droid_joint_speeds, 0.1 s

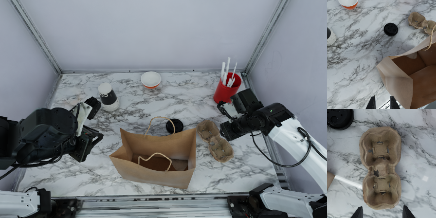R joints 23 72 66 -65 0 0, 245 -295 179, 30 14 -94, 39 -92 -1, 45. L joints -70 77 105 -81 -19 -33, 145 144 357, 50 -41 -76, -55 -83 9, 17. Camera -85 -34 827, 56 -2 -83, -2 -100 1

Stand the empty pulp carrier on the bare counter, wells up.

[0.01, 0.00, 0.00, -0.01, 0.00, 0.01, 0.52, 0.00, 0.00, 0.00, 0.00, 0.00, 0.00, 0.81]
